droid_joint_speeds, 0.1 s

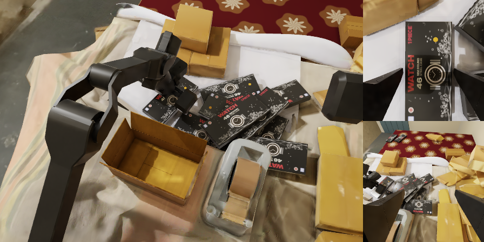R joints 1 71 75 -45 -1 0, 356 -233 317, 76 2 -66, 2 -100 -1, 86. L joints -11 147 108 -32 3 17, 533 125 -43, 31 -11 -95, -47 -88 -5, 86. Camera 82 10 642, 47 8 -88, 18 -98 0

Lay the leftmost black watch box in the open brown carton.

[0.00, 0.00, 0.00, 0.00, 0.00, 0.00, 0.00, -0.01, 0.06, 0.05, 0.01, 0.00, -0.01, 0.00]
